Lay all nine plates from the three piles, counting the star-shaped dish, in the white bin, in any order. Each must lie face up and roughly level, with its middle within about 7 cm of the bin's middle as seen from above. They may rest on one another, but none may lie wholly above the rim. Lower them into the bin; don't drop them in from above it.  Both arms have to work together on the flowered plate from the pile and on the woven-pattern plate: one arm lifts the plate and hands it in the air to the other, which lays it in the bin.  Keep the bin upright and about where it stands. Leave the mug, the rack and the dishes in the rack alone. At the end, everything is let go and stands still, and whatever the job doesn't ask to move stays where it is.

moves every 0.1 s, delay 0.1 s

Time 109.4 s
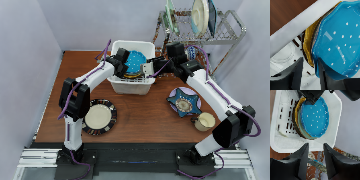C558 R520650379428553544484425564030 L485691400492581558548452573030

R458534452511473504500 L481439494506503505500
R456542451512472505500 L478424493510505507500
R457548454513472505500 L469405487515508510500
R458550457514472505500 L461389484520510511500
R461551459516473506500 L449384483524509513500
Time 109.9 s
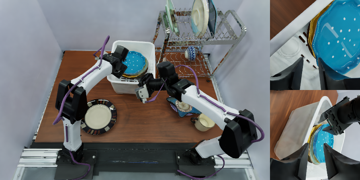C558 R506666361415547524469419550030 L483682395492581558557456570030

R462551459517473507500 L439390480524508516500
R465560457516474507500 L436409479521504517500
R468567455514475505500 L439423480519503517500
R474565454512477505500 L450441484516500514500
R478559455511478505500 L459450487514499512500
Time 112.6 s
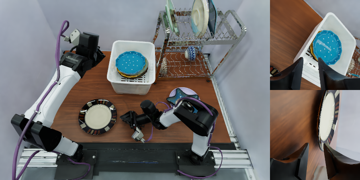C558 R486710329409540485458410511030 L458640385486556582573450547030

L501502499
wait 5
R492502500
R484505499501502500500
R477507498500501500500
R474507502
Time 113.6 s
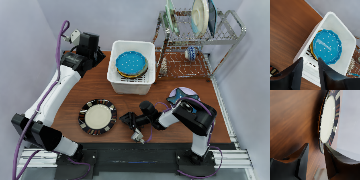C558 R484712326410541483458410510030 L458640386486556581573450547030

R475503509501503501500
R476500514502504502500
R477499514502504502500
R479499513502503502500
R485499511502503501500
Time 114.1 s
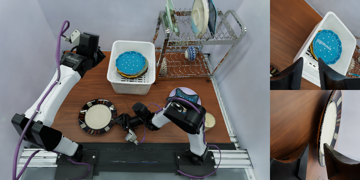C558 R476714326410540482458410510030 L458640386486556581573450547030

R491499509501504500500
R496499508501504500470
R497499507500504500470
R497499508500503500481
R499502507500503499500
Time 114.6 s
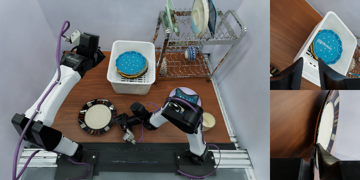C558 R473713327410539483459409508005 L458641385486557581573451547030

R499502507500503499500
R499502507500503499500
R500502506500503499496
R501502504
R501489504500502502496
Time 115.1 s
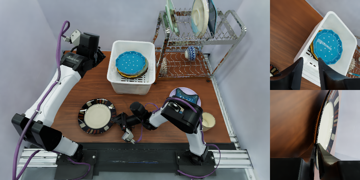C558 R472713327409539483459409509005 L458641385486557581573451547030

R501477503501502506496
R501469503502502507496
R501461502503502509496
R501462502503501509496
R501465501504500509496
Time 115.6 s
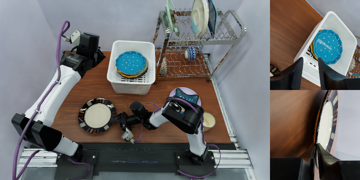C558 R472712328409539485459409513005 L458641385486557581573451547030

R499467500505498510496
R498468498506497510496
R498468498506497510496
R498468498506497510496
R497468499507497510496
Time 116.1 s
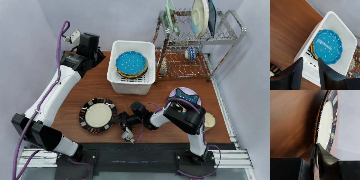C558 R473711328409539486459410515005 L458641385486557581573451547030

R494470500507497510496
R492472502507497510496
R491475502507497509496
R491476502507497509496
R491477502506497509496
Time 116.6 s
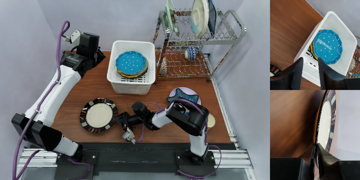C558 R475710328409538486460410515005 L458641385486557581573451547030

R492480502506497508496
R493483502505497507496
R495488502504498505496
R496492502503499503496
R497496502
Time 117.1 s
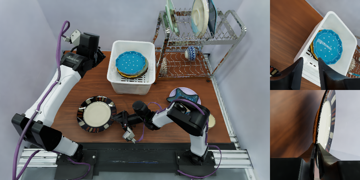C558 R473705328407533485466407510005 L458641385486557581573451547030

R498498502
R498499502
R498499502
R498500502
R498500502
R499500502
hold
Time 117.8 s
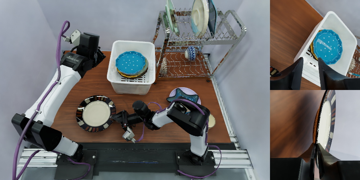C558 R472704328406532485467406508005 L458641385486557581573451547030

R500502501
R501503500
R501503500
R499491504502503499496
R498479508504506499496
R495453516508511501496
R493431523512515505496
R495418533512520507496
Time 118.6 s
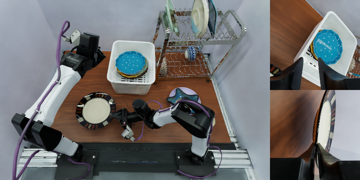C558 R472697331406532491467406507005 L458641385486557581573451547030

R499416541510524508496
R511433554504530505496
R521451564498535502496
R531475571493538499496
R538491577489540497496
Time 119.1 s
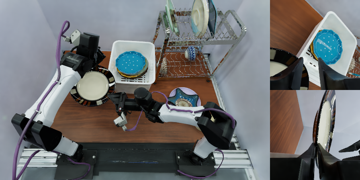C558 R472664344403519517481402500005 L458641385486557581573451547030

R544500580488542497496
R547501578488542498496
R547500575489542499496
R546501573491541500496
R545506572491540501496
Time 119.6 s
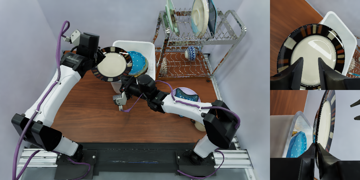C558 R486659369420524554483403518005 L458641385486557581573451547030

R545514572491539500496
R543526564490535499496
R540534555489532498496
R531543539487524496496
R523548526484518495496
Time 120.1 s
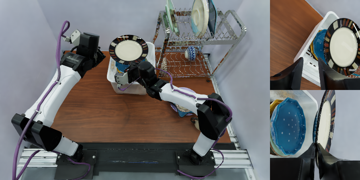C558 R500659392444528578494405530005 L458641385486557581573451547030

R515543517482513495496
R511537513481510495496
R508531510482508496496
R507528508484507496496
R507526508486507497496
